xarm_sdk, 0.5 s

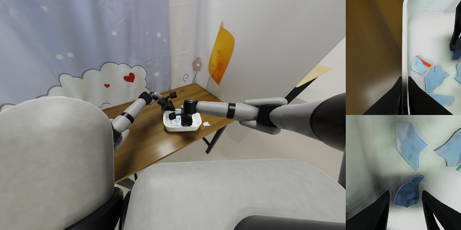R 471 -35 22, 0 0 -100, 100 -4 0, 41. L 585 40 65, 1 -71 -71, -100 -1 0, 7. Base. Camera 66 56 549, 69 -1 -72, -3 -100 -1
right.set_servo_cartesian([470.9, -35.0, 22.5, -179.8, -0.1, 87.9])
right.set_gripper_position(388)
left.set_servo_cartesian([585.0, 39.6, 64.9, 180.0, -44.9, -89.6])
left.set_gripper_position(71)
base.move(0.0, 0.0, 0.0)

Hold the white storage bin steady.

right.set_servo_cartesian([471.3, -35.3, 16.2, -179.7, 0.0, 87.8])
right.set_gripper_position(383)
left.set_servo_cartesian([586.6, 42.0, 65.6, 180.1, -44.8, -90.1])
left.set_gripper_position(27)
